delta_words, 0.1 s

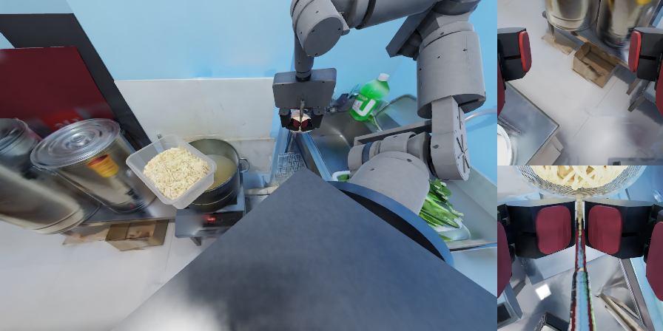R 234 435 591, 27 90 35, 94 -18 -28, 2. L -537 268 -200, -51 62 59, 75 0 66, 106. Base. Head -42 50. Camera 876, 0 76 65, 100 0 0

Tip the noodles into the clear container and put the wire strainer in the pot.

R left 11 up 9 near 51 tipnear 3 ccw 5 tipright 4 close 2 L right 0 B500500500 E501500
